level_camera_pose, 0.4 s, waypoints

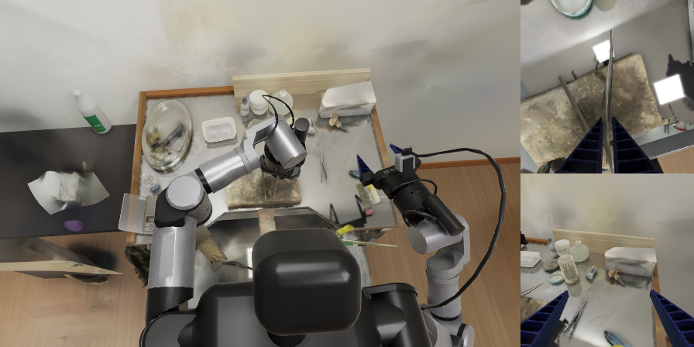R 326 861 458, -32 23 92, 94 -1 33, 103. L 57 990 440, 4 99 15, 96 1 -29, 13. Camera 1067, 0 91 41, 100 0 0
R582715364468523592594499533103 L514747360504599515596501471013

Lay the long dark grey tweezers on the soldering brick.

L487745361500599516600500499000
